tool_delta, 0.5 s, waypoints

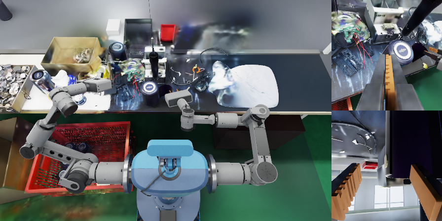R 44 1002 666, -20 57 79, -97 1 -25, 42. L -282 810 603, 49 58 65, 87 -35 -35, 0. Camera 1145, 0 88 47, 100 1 0

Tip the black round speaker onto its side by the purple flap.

R520500539500500501498 L500500500
